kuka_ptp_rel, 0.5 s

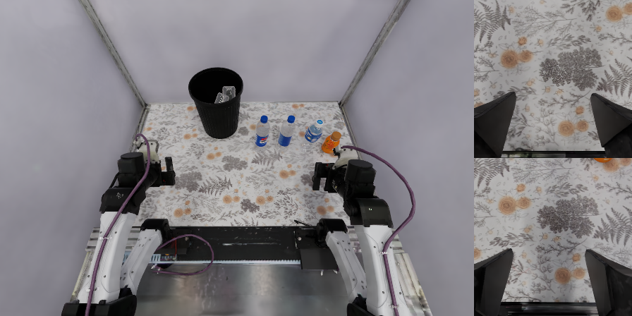R joints -2 28 39 -49 -2 -1, 188 -304 185, 79 1 -61, 1 -100 0, 87. L joints -1 36 41 -46 -1 0, 208 308 185, 76 0 -65, 0 -100 0, 87. Camera -123 11 855, 51 1 -86, 0 -100 -1

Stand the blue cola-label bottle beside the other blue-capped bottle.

END
